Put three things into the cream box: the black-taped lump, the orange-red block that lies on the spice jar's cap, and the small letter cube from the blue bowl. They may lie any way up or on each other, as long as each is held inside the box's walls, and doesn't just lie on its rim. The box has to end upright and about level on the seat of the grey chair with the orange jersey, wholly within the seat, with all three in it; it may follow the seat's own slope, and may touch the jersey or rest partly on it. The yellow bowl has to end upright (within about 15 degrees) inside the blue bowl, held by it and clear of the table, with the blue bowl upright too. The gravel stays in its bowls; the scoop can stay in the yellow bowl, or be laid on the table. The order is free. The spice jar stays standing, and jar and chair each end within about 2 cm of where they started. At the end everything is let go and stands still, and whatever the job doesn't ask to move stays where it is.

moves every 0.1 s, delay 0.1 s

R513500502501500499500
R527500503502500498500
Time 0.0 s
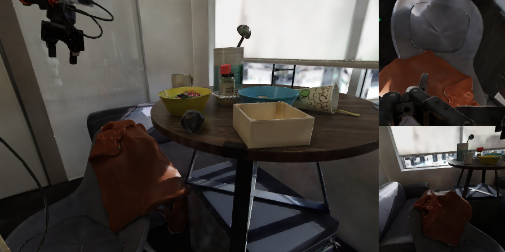C522 R398507421474596502411475538087e361445313

R541500505504500496500
R551499505504500495500
R555499506504499494495
R555498507504499494495
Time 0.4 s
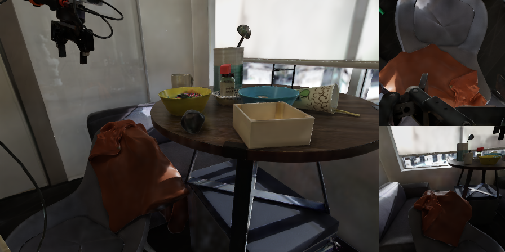C522 R408508421476597506411476538087e362444314

R555498507504499494495
R555498507504499494500
R555498507504499494500
R555498507504498494500
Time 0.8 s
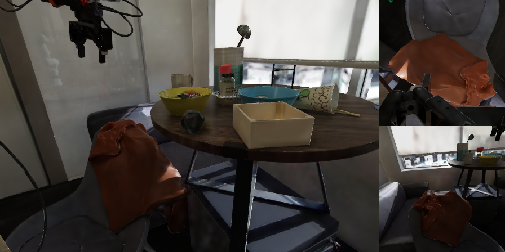C522 R423508423481598511410478538082e365444318

R555498507504498494500
R555498507504498494500
R556497507504499494495
R556497507504499494495
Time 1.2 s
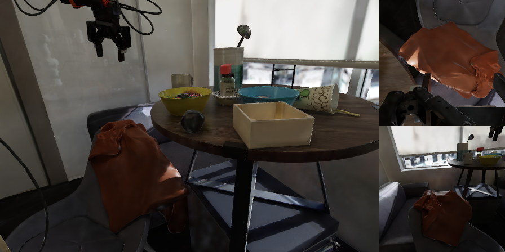C522 R437508425486598516409481536081e369444322

R556497507504499494495
R556498507504499494500
R555498507504499494500
R555498508504499494500
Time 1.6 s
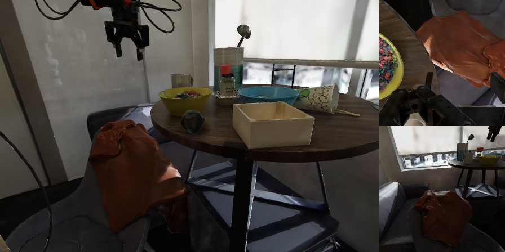C522 R452508426491598520408484536076e373444327

R554497509504499495500
R554497510505498495500
R554496510506498496495
R554496511506499496495
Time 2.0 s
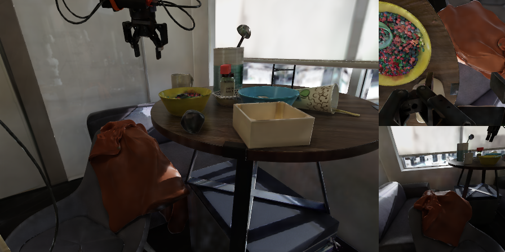C522 R467508427497597523407488535075e378445333

R555496510506499496494
R555496511506499495500
R555496511506499495500
R554497511506499495500
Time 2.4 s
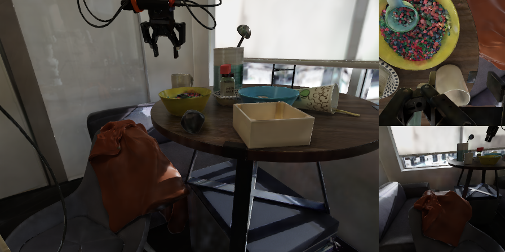C522 R482508429501596528407491535069e385447339

R555496511506499495500
R555496511505499495500
R556496511505498495495
R556496511506498495495
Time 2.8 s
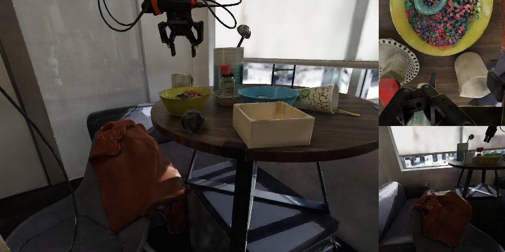C522 R497508431505594533406493535068e391450345

R557496512506498495495
R556496511506499494500
R542496509504499495500
R538496509504499496500
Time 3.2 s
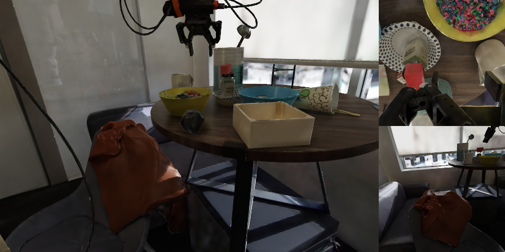C522 R511508432509592537406496534063e399455350

R534495509504499496500
R533494508504498497500
R530495506504498497500
R526496505503498497500
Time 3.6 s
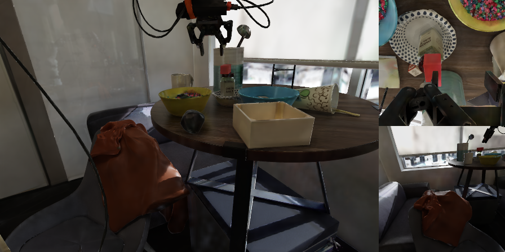C522 R520508434512591539406498534063e405459353

R521496505503498498500
R517495505503498498500
R512495505
R511495504
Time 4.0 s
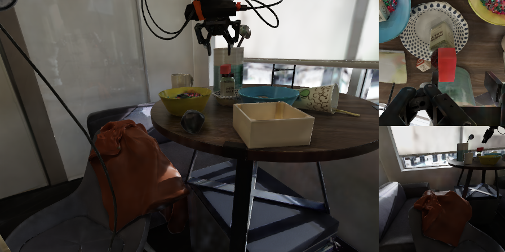C522 R526508434514590541406500534063e409462355

R511495504
R512496503
R509496503
R506497502
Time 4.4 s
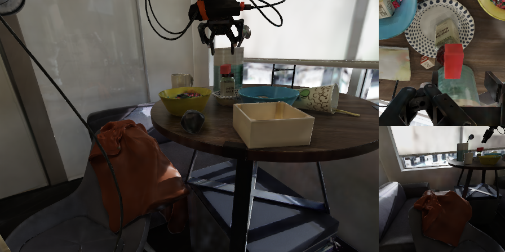C522 R528508435515590541406500534063e411464356

R504496502
R501496502
R500496502
R500496502
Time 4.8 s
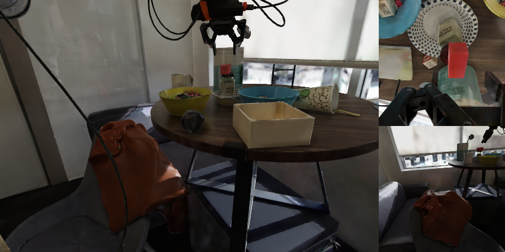C522 R530508435516590541406501534063e412465356

R500497501
R501498500
hold
hold
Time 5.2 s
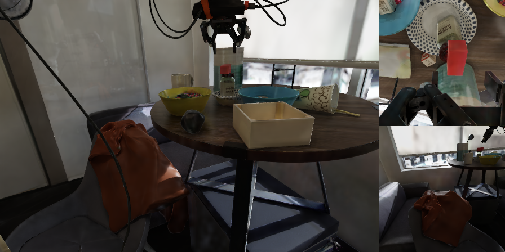C522 R530507435514589542405500533063e413466356

hold
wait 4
R501511504
R502519507
R503521508
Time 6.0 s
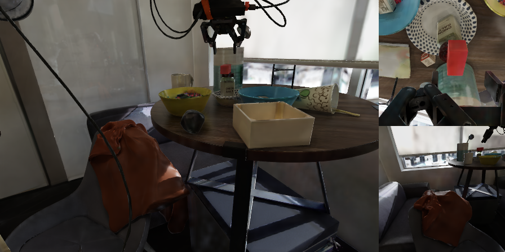C522 R530508436514590542405499532063e413467356

R504523509
R505521509
R504518508500501498500
R503515506
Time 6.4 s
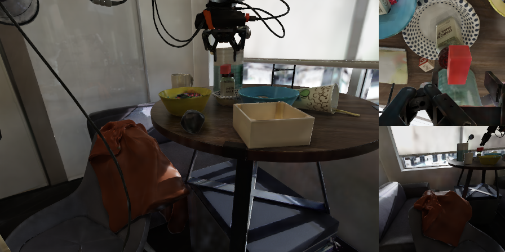C522 R531514438513590542405498532063e415469358

R502513505
R501511505
R501511504
R501511504
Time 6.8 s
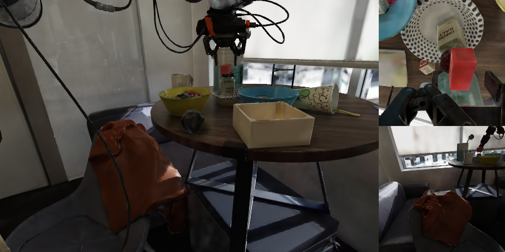C522 R532517440513590542405499532063e416470359

R500510504
R500508503
R500506503
R499504502
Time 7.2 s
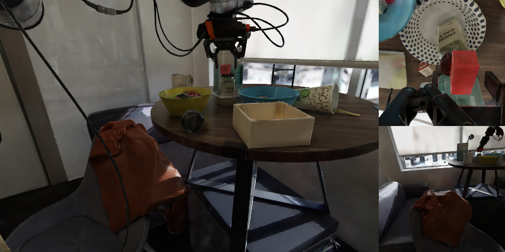C522 R532520440513590541405499532063e416470359

R499503501
R499502501
R499502501
R498502501
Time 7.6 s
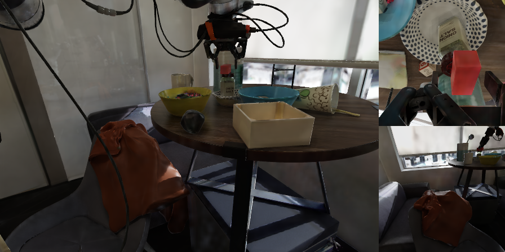C522 R532520441514590542405499533063e416471360

R497501499
R497499498
R497497497
R497496497
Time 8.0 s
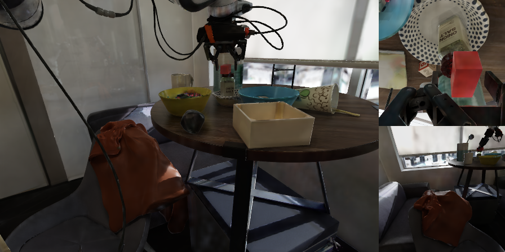C522 R532521441515590542406500533063e415470360

R498497497
hold
hold
R501502501
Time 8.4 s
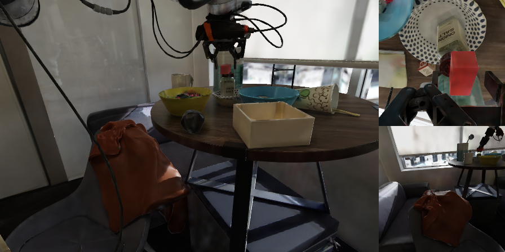C522 R532520441515590542406500533063e414469359

R501502501
R501501501
R502501501
R502500501
R502500501
R502500501
R502500501
R502500501
R502500501
R502500501
R502500501
R502500501499501500460
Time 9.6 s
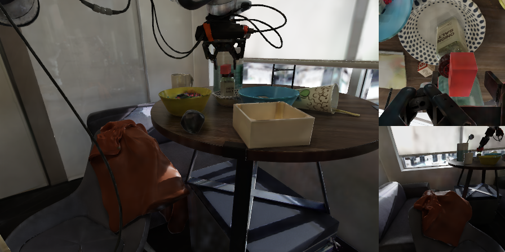C522 R531520441514590542406500533063e414469359

R502500501499501500460
R502500501499501500460
R501500500499501500460
R501501500499501501461
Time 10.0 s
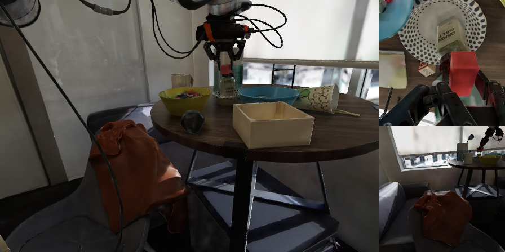C522 R532520441515590542406500533034e415469359

R500500499500501501470
R499500499500501501470
R498501499500500501470
R498500499
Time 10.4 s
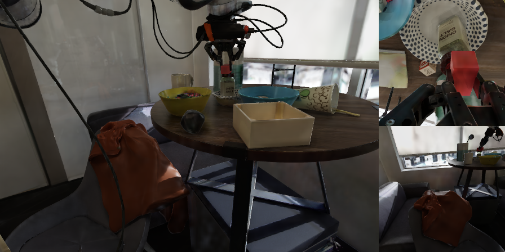C522 R532520441515590542406500533029e415470360

R498500499
R499500499
hold
R500486496
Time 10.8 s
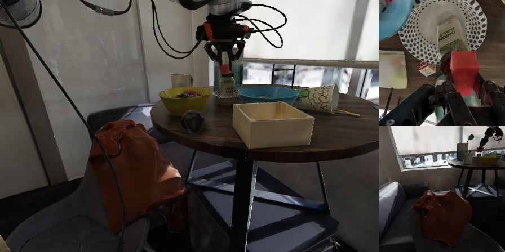C522 R532520441515590542406500533029e415470360

R501472493
R503470479500503501490
R505474466500507502490
R505485456499508503490
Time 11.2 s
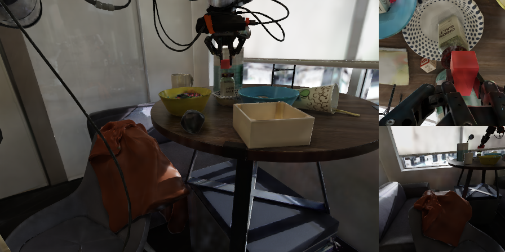C522 R532515438514590542406499535029e415469358

R503493451499509504490
R500499449500509504490
R497503449500509505490
R494505449501508505490
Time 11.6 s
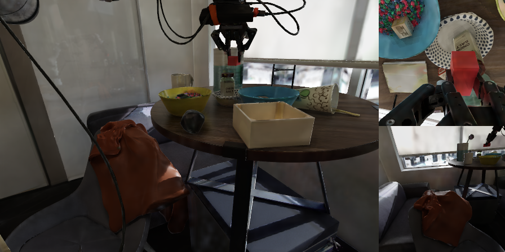C522 R537512424515591539410496543029e415467355

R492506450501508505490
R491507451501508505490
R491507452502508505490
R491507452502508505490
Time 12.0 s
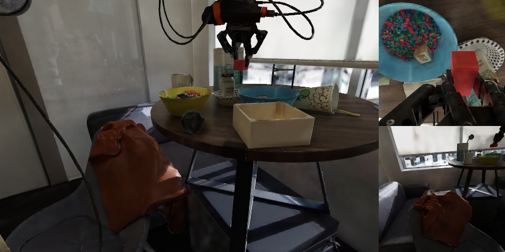C522 R539515409515592537414493551029e414464350

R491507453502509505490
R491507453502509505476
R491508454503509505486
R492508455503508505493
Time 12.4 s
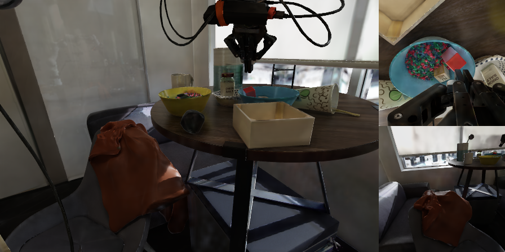C522 R540517394514593535420490559003e413462346

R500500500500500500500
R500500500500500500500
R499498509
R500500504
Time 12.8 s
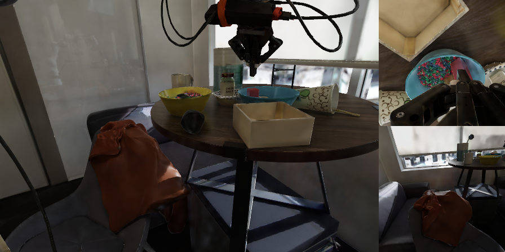C522 R540519388514593534423488562000e413461344

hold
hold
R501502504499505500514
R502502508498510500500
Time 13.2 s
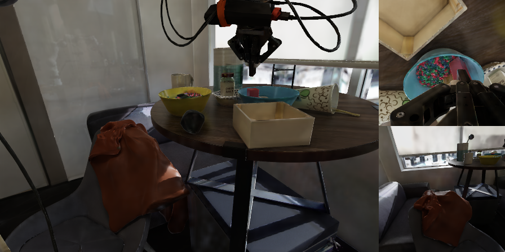C522 R540519388514593534423488562001e413461344

R502504515497517500510
R503505520495522499500
R503507522494525499506
R503508522494527499507
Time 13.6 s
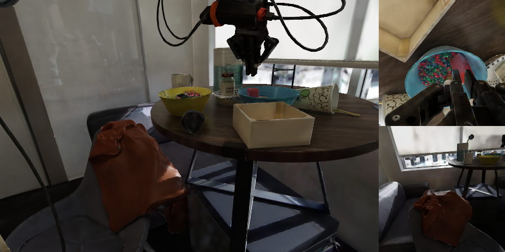C522 R541519392517594529434489575013e412461347

R503509520495528498513
R503509518495528498507
R503509517495528498515
R503508515495526499510
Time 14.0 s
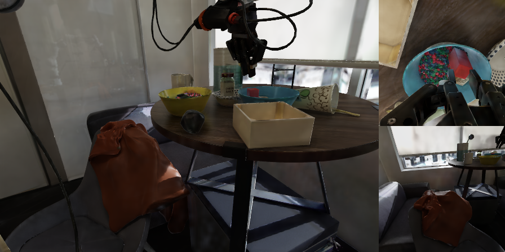C522 R541521400523596518458493590026e410462352

R505505511496520498508
R507503509496517498508
R507501507496515498507
R506501506496514498505
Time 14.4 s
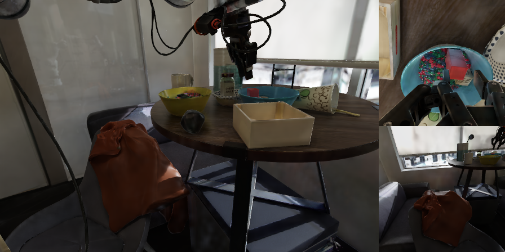C522 R541523405526596510478495598040e410464357

R504501507496513499500
R503501505497509499500
R503501505497508499500
R503501505497509500500
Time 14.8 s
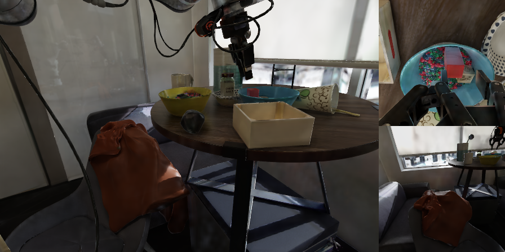C522 R542524407527596505490497599042e411467360

R502500504496508500500
R502499502497506499500
R502499501497503499500
hold
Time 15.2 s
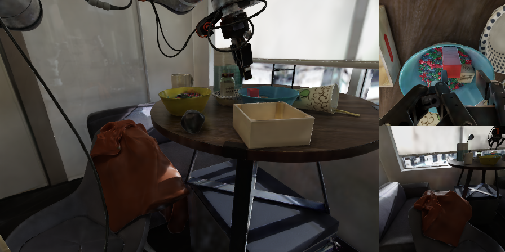C522 R542524409527596502497498600042e412469361

R501499498
R500499498
hold
hold
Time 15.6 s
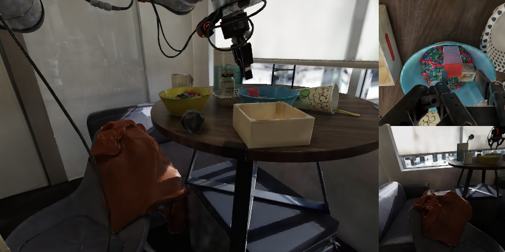C522 R542524408527596501498500600042e413469362

hold
hold
hold
hold
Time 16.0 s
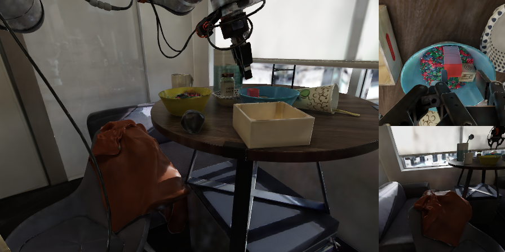C522 R542524408528596500498501600042e412469362

hold
R504511498500499501505
R506520497500499502505
R507522497
R509523498501498503500
R509520500502497502500
